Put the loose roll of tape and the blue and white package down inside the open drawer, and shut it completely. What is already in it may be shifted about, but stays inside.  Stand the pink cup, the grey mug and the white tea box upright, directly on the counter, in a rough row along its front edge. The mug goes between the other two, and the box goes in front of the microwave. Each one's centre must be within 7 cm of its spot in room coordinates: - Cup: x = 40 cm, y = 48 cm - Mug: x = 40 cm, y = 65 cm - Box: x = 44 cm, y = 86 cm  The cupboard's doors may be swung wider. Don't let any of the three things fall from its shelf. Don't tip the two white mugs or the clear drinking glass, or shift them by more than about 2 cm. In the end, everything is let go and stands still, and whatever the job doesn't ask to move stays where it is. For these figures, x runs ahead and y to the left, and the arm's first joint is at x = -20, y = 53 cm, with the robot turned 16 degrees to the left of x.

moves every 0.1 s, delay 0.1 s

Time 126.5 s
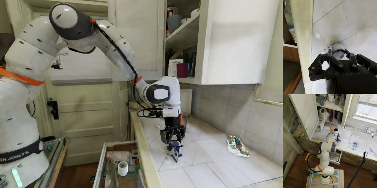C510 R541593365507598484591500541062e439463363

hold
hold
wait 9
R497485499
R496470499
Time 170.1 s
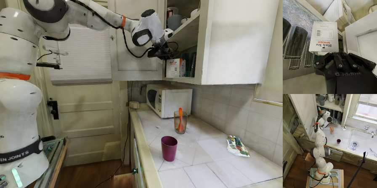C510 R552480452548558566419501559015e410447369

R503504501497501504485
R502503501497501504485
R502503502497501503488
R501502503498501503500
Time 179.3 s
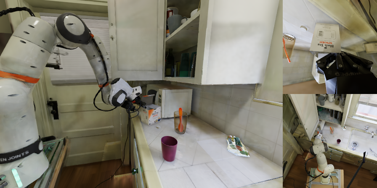C510 R509570458556566550434500575000e420457380

R502495499
R501495499500500499534
R501496498500500499534
R500497498500500499531
R500500497499500500522
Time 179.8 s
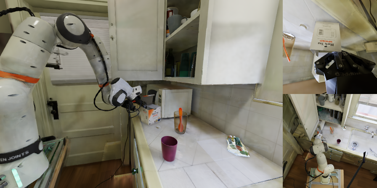C510 R510569459556565551434500575021e420457380

R499501496499500500512
R499501496
R499501496
R499501497
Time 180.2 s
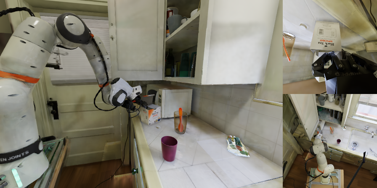C510 R510569458557565550434500575034e420457380

R498501497
R498501498
R497501498
R498500499
hold
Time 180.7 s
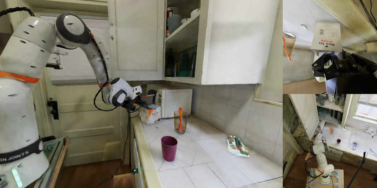C510 R510569458557565550433500575034e420456380

R495492495
R491485491
R484477486
R479472482
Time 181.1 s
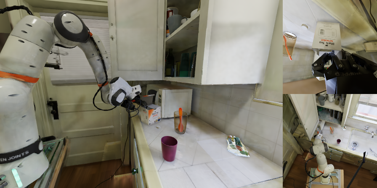C510 R508566457557565550433501575034e417454377

R473472475499500502500
R468474469498500503500
R469478468497500504500
R480471460497502504500
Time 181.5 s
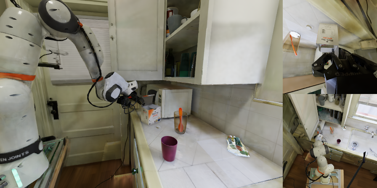C510 R501559450556566550433500574034e410447369

R491462453497504504500
R508453447497507504500
R519448445497508503500
R525445445498508503500
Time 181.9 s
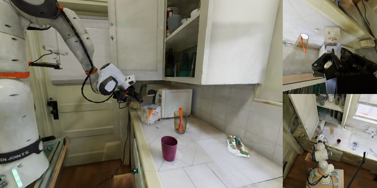C510 R502547436556569545437500578034e400441356

R528444448499508502500
R527441454499508502500
R527438459499508501500
R526431470500506500540
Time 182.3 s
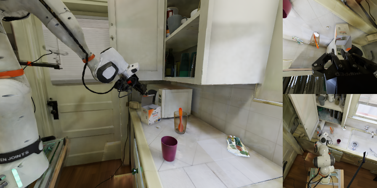C510 R509531421558571540444499583034e389438343

R525426478500505498540
R522423488500504497540
R520421494500503496540
R517420501501503496532
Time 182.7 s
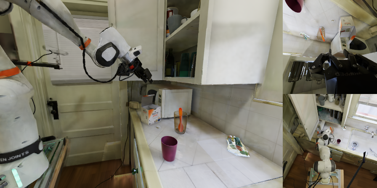C510 R515509414562569539447500585064e380438336

R515420505502503496523
R515420508502503496514
R515421509502504496505
R516421509502504495500
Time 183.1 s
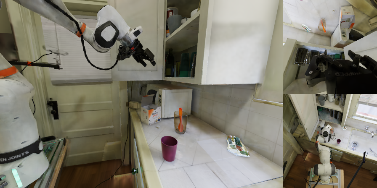C510 R517485415565564540447500585088e375438334

R516420509502504495500
R517420510502504496500
R518420510503504496500
R522421515503504495500
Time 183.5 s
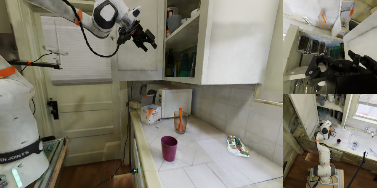C510 R518461417569559542448500585088e374439333

R526423519503505495500
R532427528503504495500
R538430535503504494500
R546435543503504494500
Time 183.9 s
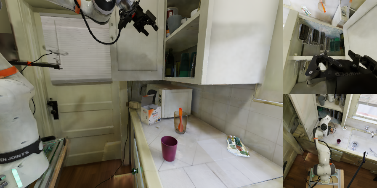C510 R521438421573553543449500586088e378438336

R551439548504504494500
R544458539503504496500
R547461541503504495500
R549459545504504495500
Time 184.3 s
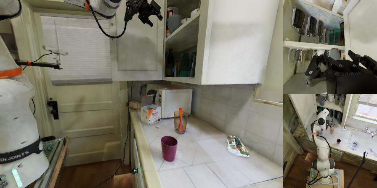C510 R530424431577547544450501586088e388438344

R541467536503503496500
R532478527503503498500
R524489516502503499500
R517493509502503500500
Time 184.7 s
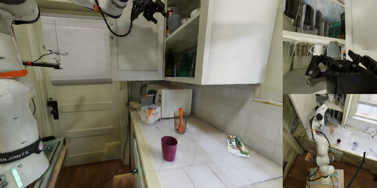C510 R537417438579543545450501587088e396439351

R513495506501503500500
R511497506
R510497506
R507496505
